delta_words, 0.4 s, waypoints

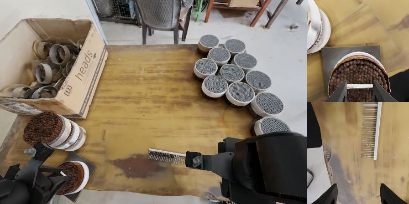R 142 348 -1, -5 100 -2, 15 3 99, 49. L -256 368 -14, 17 94 31, 87 1 -50, 29. Camera 443, -5 89 46, 100 6 0

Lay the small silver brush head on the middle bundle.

R right 0 tipaway 0 open 2 L right 1 down 8 near 4 tipnear 1 open 17
